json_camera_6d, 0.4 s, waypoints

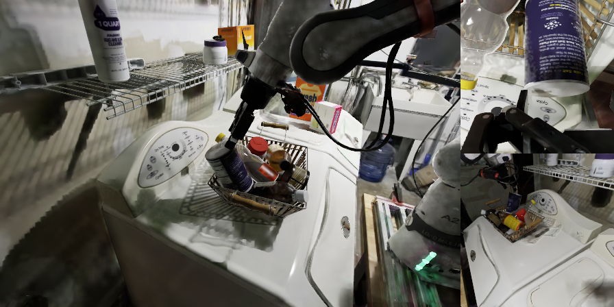R -1 -34 567, -44 76 48, -10 50 -86, 88. Camera 467, 6 -86 -51
{"arm": {"position": [-0.001, -0.034, 0.567], "rotation": [0.892, 0.428, 0.147, -0.095, 0.495, -0.863], "gripper": 0.088}}

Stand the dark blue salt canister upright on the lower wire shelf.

{"arm": {"position": [-0.031, 0.014, 0.609], "rotation": [0.895, 0.421, 0.144, -0.095, 0.497, -0.863], "gripper": 0.089}}
